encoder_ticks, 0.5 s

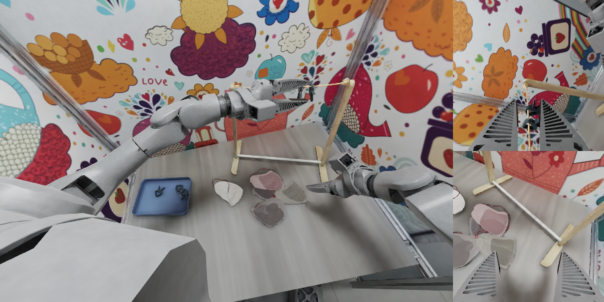R joints -66 -38 -15 -130 0 -62 27, 441 -151 142, 47 31 -83, 70 -70 14, 119. L joints 44 52 23 -118 20 -18 -22, 542 -33 459, 51 -84 -17, -34 -1 -94, 44. Base. Head 15 54. Camera 52 41 819, 55 24 -80, 22 -97 -14
1299,1615,1878,571,2047,1345,2358,119,2549,2638,2309,711,2279,1848,1795,44,0,0,2048,2216,2666

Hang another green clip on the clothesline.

1299,1615,1878,571,2047,1345,2358,119,2600,2670,2272,656,2267,1866,1798,46,0,0,2048,2216,2665
